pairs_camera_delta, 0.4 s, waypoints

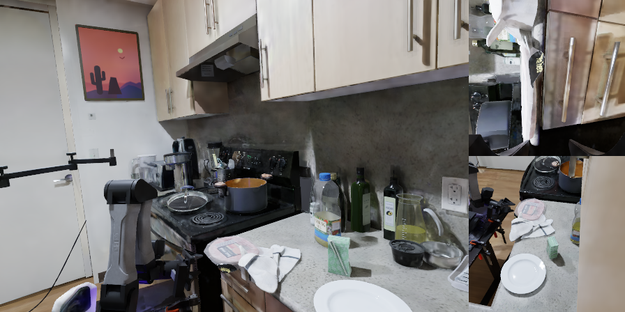R -130 392 940, 87 16 47, -13 99 -9, 54. Camera 479, -7 -99 -11

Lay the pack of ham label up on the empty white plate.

position x=+17 y=-21 z=-4 rotation rx=+5.4 ry=+5.9 rz=-1.3
